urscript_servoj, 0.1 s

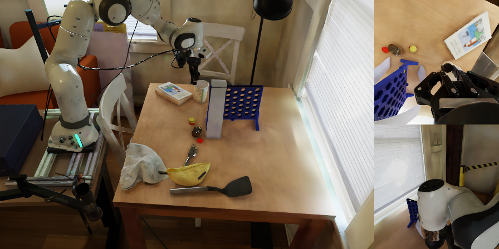R joints 30 29 2 -108 -2 138 22, 539 344 159, 0 2 -100, -21 98 2, 31. Camera 457 -1002 1009, 2 76 -65, 100 -4 0
servoj([0.5213, 0.4980, 0.0421, -1.8870, -0.0265, 2.4020, 0.3777])
rq_move(166)

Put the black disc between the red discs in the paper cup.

servoj([0.5434, 0.6476, 0.0405, -1.6445, -0.0565, 2.2914, 0.3734])
rq_move(220)
